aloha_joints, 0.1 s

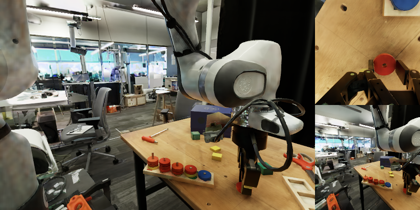R joints -26 17 4 -139 -1 157 39, 458 -182 28, 0 1 -100, 87 50 0, 36. Camera 62 -307 319, 63 74 -21, 76 -65 -2
[-0.458, 0.295, 0.069, -2.433, -0.018, 2.743, 0.675, 0.44]

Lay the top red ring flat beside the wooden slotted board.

[-0.463, 0.333, 0.066, -2.412, -0.039, 2.766, 0.679, 0.00]
